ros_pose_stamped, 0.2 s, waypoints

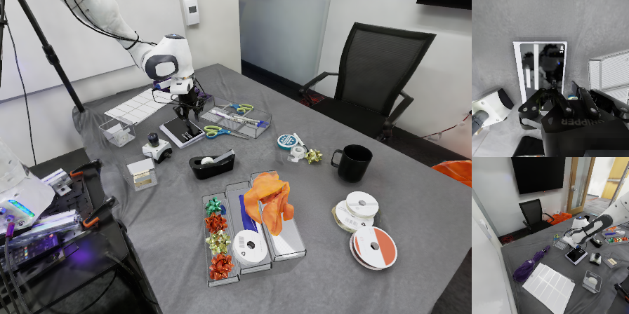R 601 127 37, 1 0 -100, 100 5 1, 42. Camera 262 -714 603, 41 62 -67, 81 -59 -5
pose: {position: {x: 0.6006, y: 0.1272, z: 0.0367}, orientation: {x: 0.690, y: 0.724, z: 0.003, w: 0.002}}
gripper: {position: 0.0420}

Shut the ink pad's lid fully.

pose: {position: {x: 0.6026, y: 0.1282, z: 0.0260}, orientation: {x: 0.689, y: 0.725, z: -0.001, w: 0.000}}
gripper: {position: 0.0419}
